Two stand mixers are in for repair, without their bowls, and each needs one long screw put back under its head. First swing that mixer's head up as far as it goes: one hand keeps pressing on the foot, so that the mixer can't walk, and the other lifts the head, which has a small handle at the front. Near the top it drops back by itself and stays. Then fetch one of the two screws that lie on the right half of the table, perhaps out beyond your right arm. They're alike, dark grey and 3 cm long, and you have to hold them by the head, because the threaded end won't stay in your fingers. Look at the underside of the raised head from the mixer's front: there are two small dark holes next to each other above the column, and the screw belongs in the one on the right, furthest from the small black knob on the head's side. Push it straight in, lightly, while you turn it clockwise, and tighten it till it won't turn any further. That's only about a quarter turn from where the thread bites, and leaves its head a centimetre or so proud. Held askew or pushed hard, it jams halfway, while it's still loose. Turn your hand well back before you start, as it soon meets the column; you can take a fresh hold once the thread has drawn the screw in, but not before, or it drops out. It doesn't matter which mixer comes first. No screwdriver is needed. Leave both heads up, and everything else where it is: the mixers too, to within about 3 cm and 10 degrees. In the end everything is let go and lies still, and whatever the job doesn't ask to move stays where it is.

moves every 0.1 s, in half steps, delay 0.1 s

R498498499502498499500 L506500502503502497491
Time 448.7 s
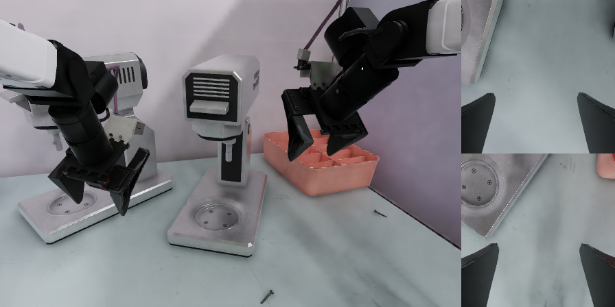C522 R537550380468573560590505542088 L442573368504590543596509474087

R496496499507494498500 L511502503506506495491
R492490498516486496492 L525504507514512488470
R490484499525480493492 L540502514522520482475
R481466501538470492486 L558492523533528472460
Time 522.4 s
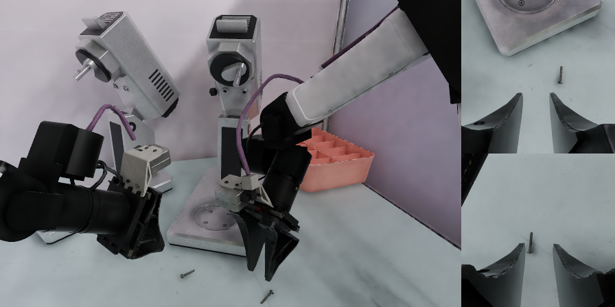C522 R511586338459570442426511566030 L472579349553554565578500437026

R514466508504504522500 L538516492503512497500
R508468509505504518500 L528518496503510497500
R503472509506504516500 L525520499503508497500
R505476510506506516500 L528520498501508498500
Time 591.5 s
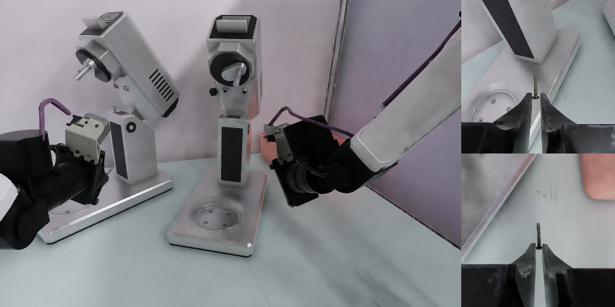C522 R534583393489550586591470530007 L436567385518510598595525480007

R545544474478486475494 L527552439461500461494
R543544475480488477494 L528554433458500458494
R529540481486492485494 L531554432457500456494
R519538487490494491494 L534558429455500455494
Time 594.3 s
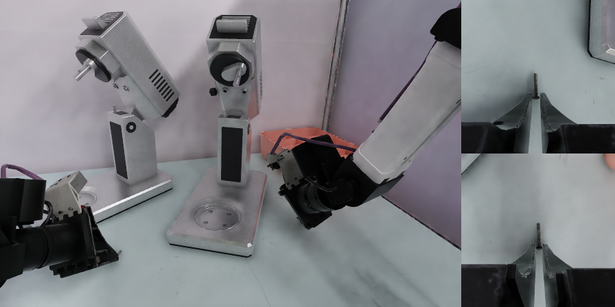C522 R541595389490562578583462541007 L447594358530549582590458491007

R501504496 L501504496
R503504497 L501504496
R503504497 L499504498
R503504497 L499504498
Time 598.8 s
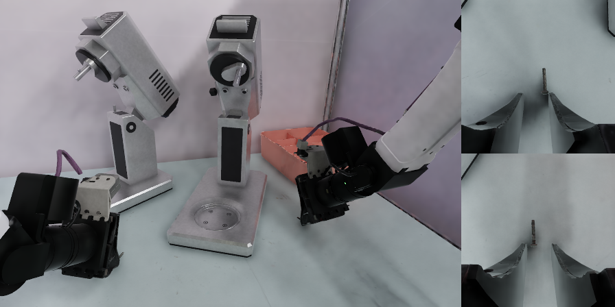C522 R544595389473567569592497539026 L446595357514554583599501483024

R484504497498496506500 L512500502505504497500
R484504497498496506500 L510500501
R484504497498496506500 L509500498
R484504497498496506500 L509502498
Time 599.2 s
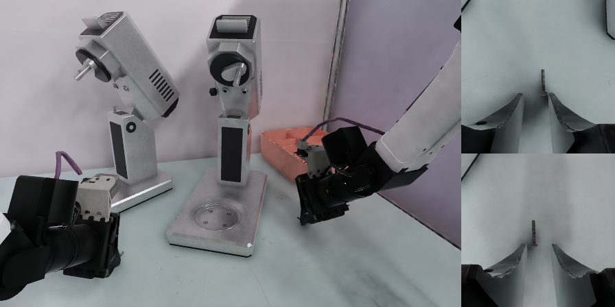C522 R544595389473567569592498539026 L446595358514552584599501483024

R484504497498496506500 L507502498
R486500498499496504500 L504494499
R489496497 L501488498
R490488499 L504478499498498499500
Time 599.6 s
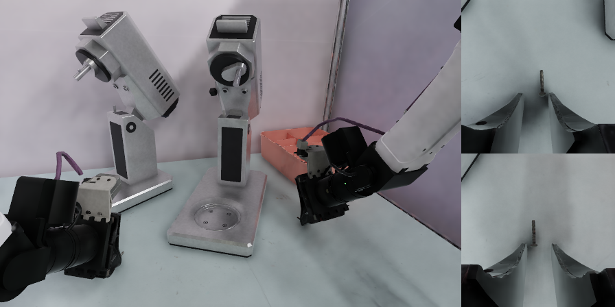C522 R544595389473567569592498539026 L447595358514552584599501483024

R490482499 L506468502
R488480498499496504500 L510468503498496499500
R485478500501494504500 L511466512501494498500
R486480506503496505500 L507468517505492497500
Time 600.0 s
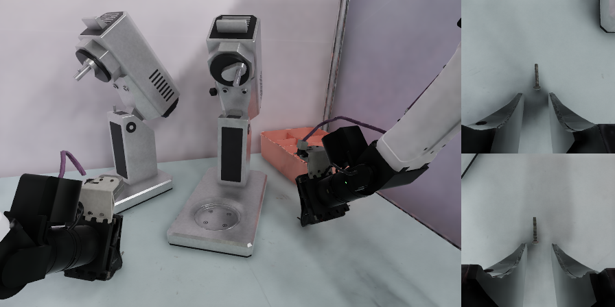C522 R544595388472568568592498539026 L448595356515555582598501482024

R484482510505496506500 L504470520506492495500
R486488512505496506500 L501476519507494496500
R483494514505496506500 L501482519508494494500
R483494514505496506500 L501482519507494496500
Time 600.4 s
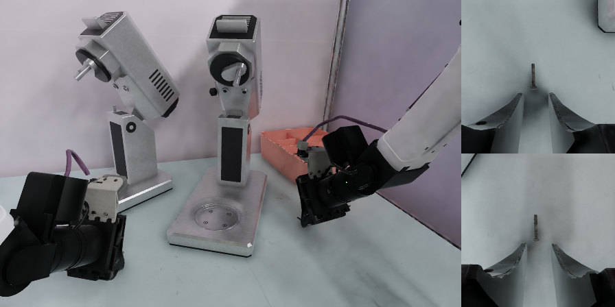C522 R544595388472569567592499540026 L449595356514556582598502483024

R483496514505496506500 L501488519507494496500
R485498514505496504500 L499494518507496496500
R485498514505496504500 L499494518507496496500
R488498513 L498498514506496495500
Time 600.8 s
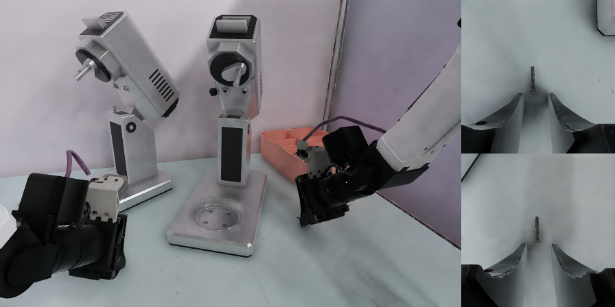C522 R544595388471568567591499540026 L449595357514554583599502483024

R488498511 L497500510503496497500
R491498510 L496500507
R491498510 L494500505
R491498510 L495500503
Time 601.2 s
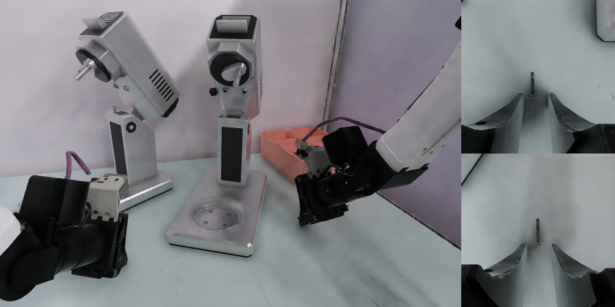C522 R543595389470568567591500541026 L449595358514552584599501483024

R491498510 L495500503
R491498510 L495500503
R491498510 L495500503
R491498510 L496500501
R491498510 L496500501
R491498510
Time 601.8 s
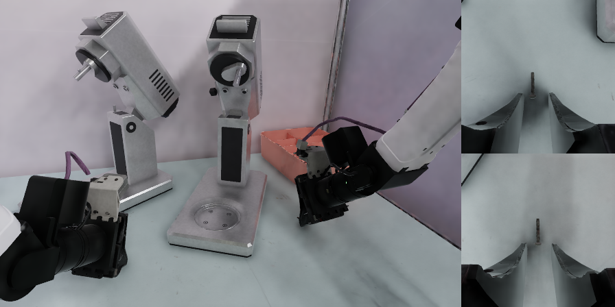C522 R543595389470568567591500541026 L449595358514552584599501484025

R491492508
R494486505502500501500
R493482504
R492478506503498503500
R492480506
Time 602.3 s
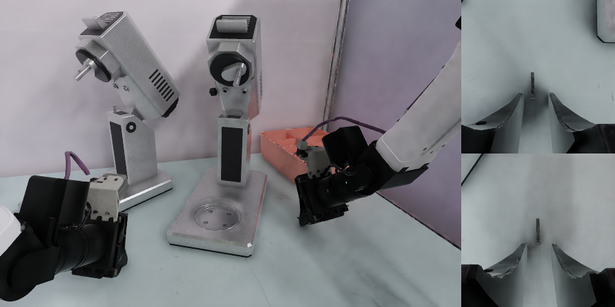C522 R543595388470568567591500541026 L449595358514552584599500484025

R491482510
R490488514
R489494516
R489494516
R489496516
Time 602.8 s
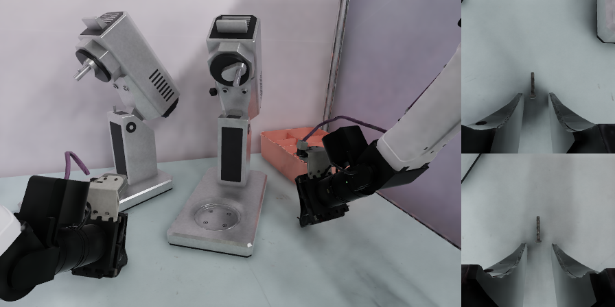C522 R544595388470568567591500541026 L449595358514552584599500484025

R489498516
R489498516
R490498514
R490498512
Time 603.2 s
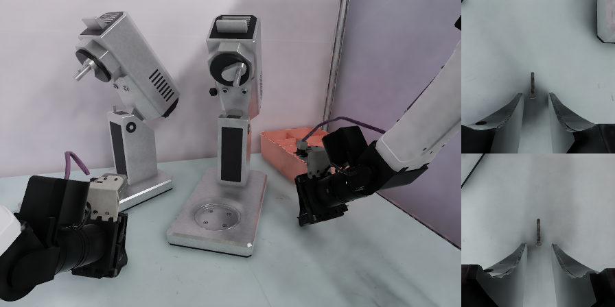C522 R543595389470568567591500541026 L449595358513552584599500484025

R490498512
R491498510
R491498510
R493498510
R491498510
R493492508
R494486505
R494482505
R495478503
R494480505
R494482507
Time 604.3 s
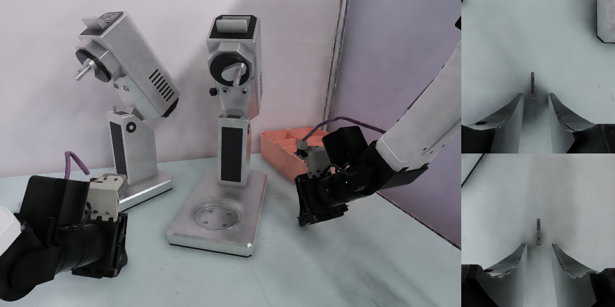C522 R543595388470568567591500541026 L449595358513552584599500484025

R492488512
R491494516
R491494516
R489496516
R489498516
R489498516
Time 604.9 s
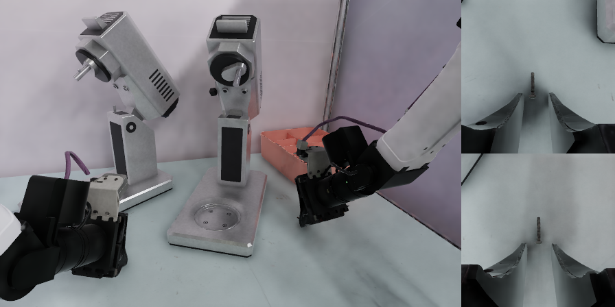C522 R543595388470568567591500541026 L449595358513552584599500484025

R492498514
R492498512
R493498510
R493498510
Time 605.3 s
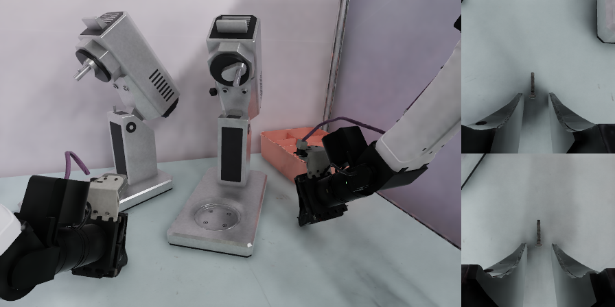C522 R543595389470567567591500541026 L449595358513552584599500484025

R493498510
R493498510
R493498510
R493492508
R494486505
R494482505
R497478503502498501500
R494480505
R493482508
R492488514506498502500
R490494518506498502500
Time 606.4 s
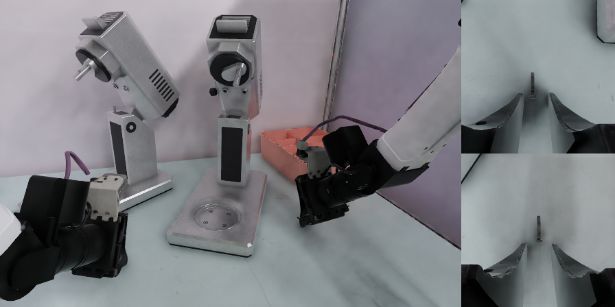C522 R543595388470569566591500541026 L449595358513552584599500484025

R490494518506498502500
R490496518506498502500
R490498518506498502500
R491498516506498502500
R491498516
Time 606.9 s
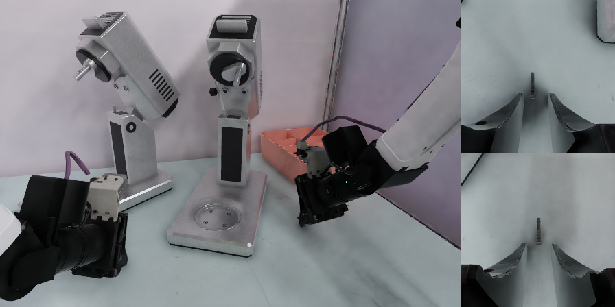C522 R543595388470568567591500541026 L449595358513552584599500484025

R492498512
R492498512
R493498510
R493498510
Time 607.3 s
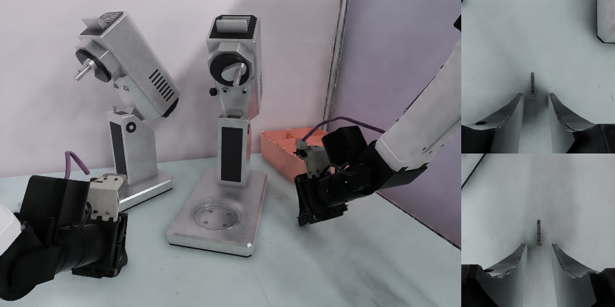C522 R543595389470568567591500541026 L449595358513552584599500484025

R493498510
R493498510
R493492508
R494486505
R494482505
R497478503
R496480505
R493482508
R492488514506498502500
R491494516506498502500
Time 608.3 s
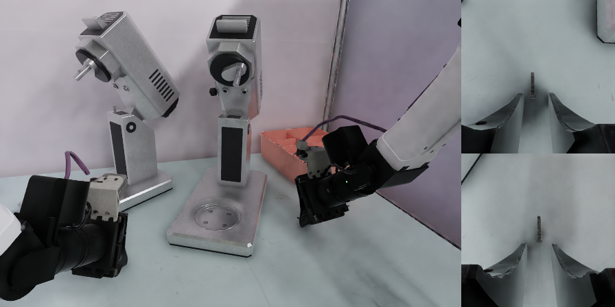C522 R543595388470569566591500541026 L449595358513552584599500484025

R491494516506498502500
R490496518506498502500
R490498518506498502500
R491498516506498502500
R492498514
R492498512
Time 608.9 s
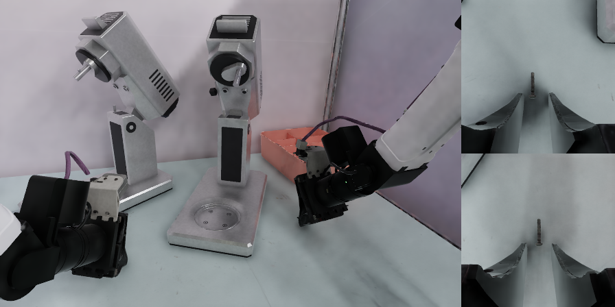C522 R543595389470568567591500541026 L449595358513552584599500484025

R492498512
R493498510
R493498510
R493498510
R493498510
R493492508
R496486505
R496482505
R496478505
R496480505
R493482508
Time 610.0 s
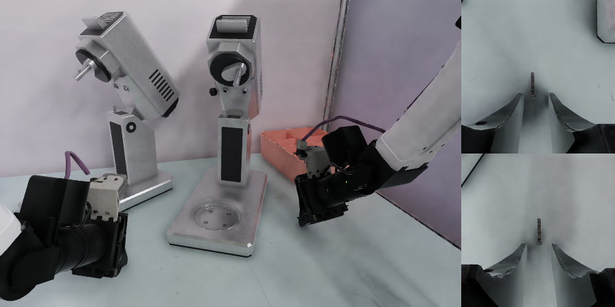C522 R543595388470568566591500541026 L449595358513552584599500484025

R492488512
R491494516506500502500
R491494516506500502500
R491496516506500502500
R490498518506500502500
R491498516506500502500
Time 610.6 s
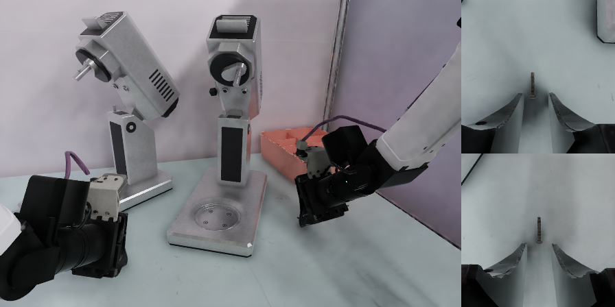C522 R543595388470568566591500541026 L449595358513552584599500484025

R491498516
R492498512
R492498512
R493498510
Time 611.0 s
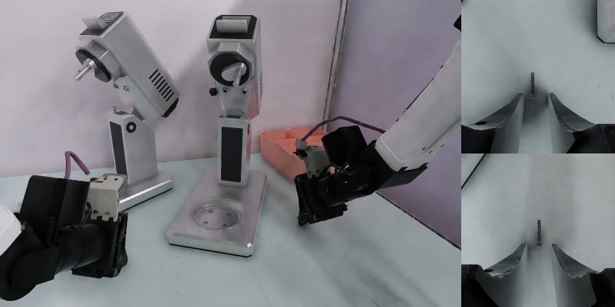C522 R543595389469568567591500541026 L449595358513552584599500484025

R493498510
R493498510
R493498510
R493492510504500501494 L500494500500500500495
R493486510504500501494 L500488500500500500495
R493472510503500503495 L500472500
R493458510 L501456502501500502500
R495444509498502512500 L502444507506502514500
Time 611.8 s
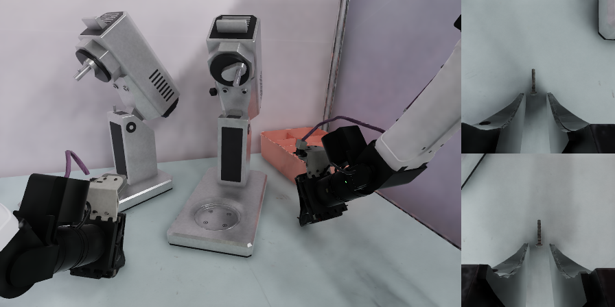C522 R543595388470568566591500541021 L449595356513555583599501484021

R494432513498502520500 L503432518513504525500
R492428521499506533500 L504428528520506537500
R485424531501508544500 L507432531526510547500
R476432539508506542500 L505448533525508541500
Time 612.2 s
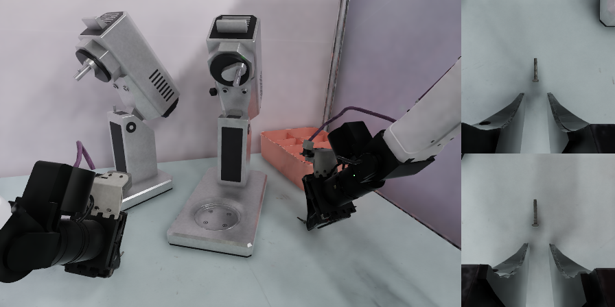C522 R546595384469575559592508538021 L448592354508560580598511482021

R472438546514502536500 L500460534524506530500
R469444549521500527500 L497466537525502520500
R468448551523498521500 L502470536525502514500
R472454552524498518500 L508476536524502509500
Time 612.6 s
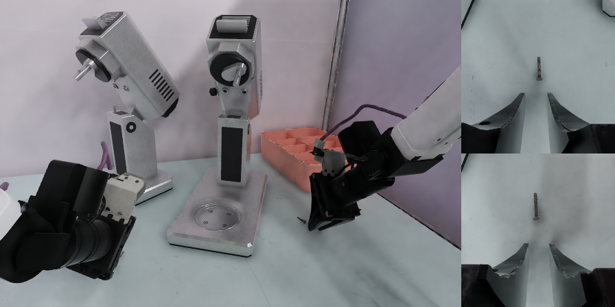C522 R546595383463575555592521533021 L448592354502559580594526479021

R476460553526498516500 L512476537524502503500
R478460552525498514500 L513474535525502501500
R481460549526500512500 L511470533523502499500
R482460545522500509500 L511466533523502499500
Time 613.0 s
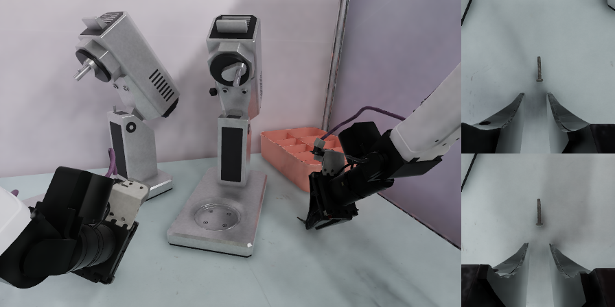C522 R545595384460573556591524534021 L447594354500559580593529479021

R483462543522500509500 L512464531523502499500
R484462541522500509500 L512464529521502498500
R484462541522500509500 L512466529521502498500
R484462539521500508500 L511468526520502497500
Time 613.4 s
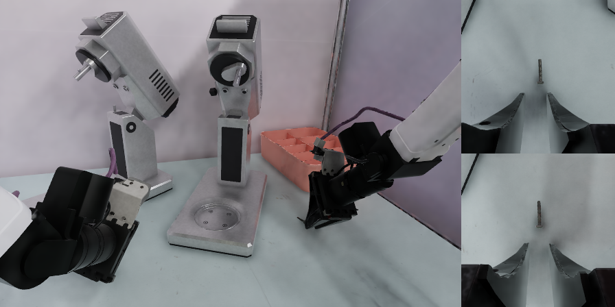C522 R545595385460572556591524534021 L447593355500558581593530479021

R485464537521500506500 L510472524518502497500
R486468531517498505500 L506476521516500496500
R488472526515498505500 L506480516511500497500
R492478519510498503500 L505486512507500498500
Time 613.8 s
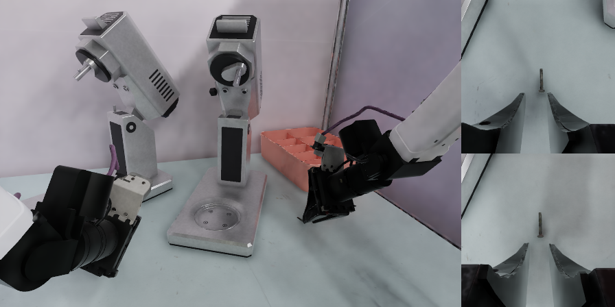C522 R544593388459568560591524535021 L448591357501553585593531480021

R494484513508498502500 L502492507
R496488507 L501496502
R498490506
R499492504
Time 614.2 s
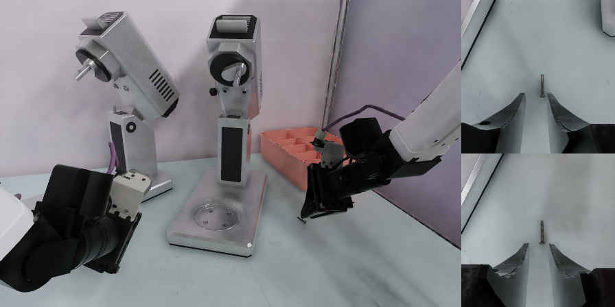C522 R543591389458566562590524536021 L449590358501551586593531481021

R501494502
hold
hold
hold
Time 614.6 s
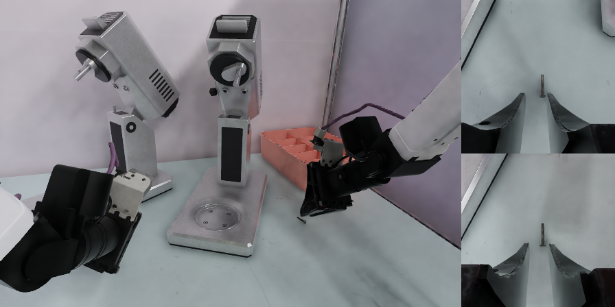C522 R543590390457565563590524536021 L449590358501551586593531481021

R501502498 L502502501
R501506498 L501504502
R499514498 L503510503
R499520498 L503516503
R498520499 L503516503
R501528498 L503514505
R502536494 L503510505
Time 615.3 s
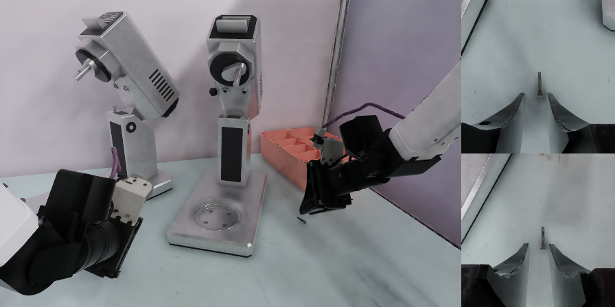C522 R543590391457563564590524537021 L449592358501553585593531480021

R502538492494502498500 L503510505
R501538490494502498494 L501510502505500497495
R502536488494502498494 L502510501504500499495
R504534487492502498500 L500506500
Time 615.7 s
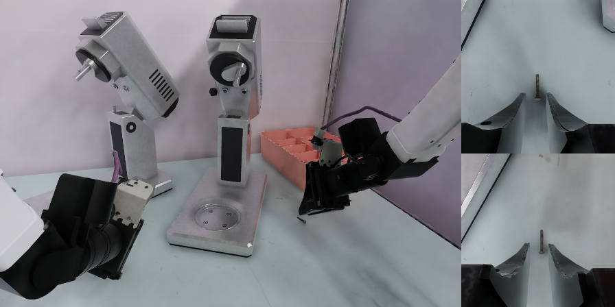C522 R543591392457563565590524537017 L449594359501552586593531480018

R505534483492502498500 L499506498
R505534483492502498500 L497506495
R505534483492502498500 L497506495
R503534482490502497500 L497508495
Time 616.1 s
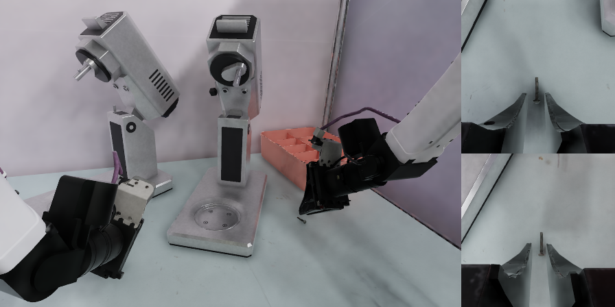C522 R543591392457562565590524537015 L450594359501550586593531481016

R506532481490502497500 L497508495
R504522487494502498500 L497504495
R502510492 L499504496
L499504496
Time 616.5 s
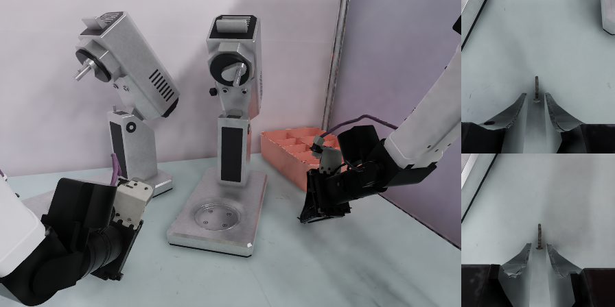C522 R543595390457565563590525536015 L449594359501550587593531481016

L499504498
L499504498
L499504498
L499504498
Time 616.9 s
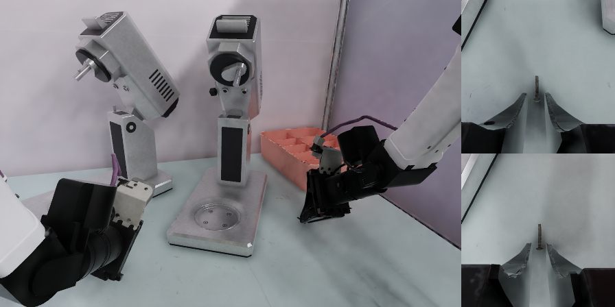C522 R543595390458565563590524536015 L449594359501550587593531481016

L499504498
L499504498
L499504498
L499504498
L499504498
L499504498
L499504498
L499504498
L499504498
L499504498
L499504498
L499504498
R501502498498500499495 L499504498498500499494
R501504498498500499495 L499506498498500499494
R501504498498500499486 L501504498498500499486
R501502498498500499489 L501504498498500499490
R501502498498498499494 L500502500498500499494
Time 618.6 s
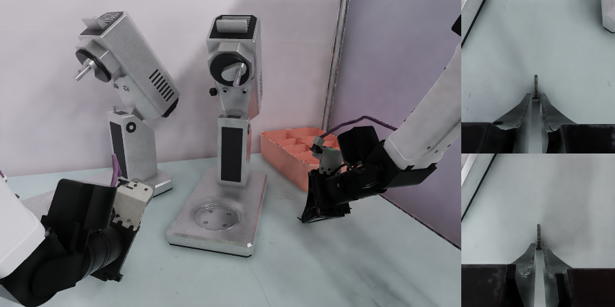C522 R543595390458565563590524535007 L449594359501550586593531481007

R501502498498498499494 L500502500498500499494
R501502498498500499494 L500502500498500499494
R499500498 L500500500
R499496498 L500496500
R499490498502498494494 L500492500499498496494
R499486498503498489494 L500486500497496489494
R497484497509494476494 L498484499495494475494
R498482499515492463494 L500482500493492460494
R501482502522492454494 L499482504495490448494
